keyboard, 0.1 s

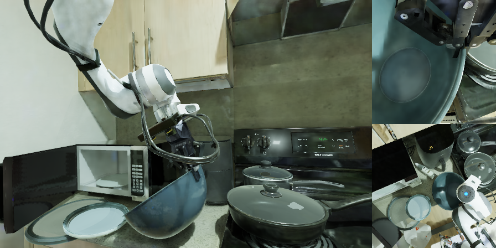R 23 142 525, 36 93 -10, 76 -35 -54, 6. Camera 359, 0 -2 100, 100 3 0

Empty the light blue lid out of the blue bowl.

> d4 f8 s2 i2 e1 j3 x6
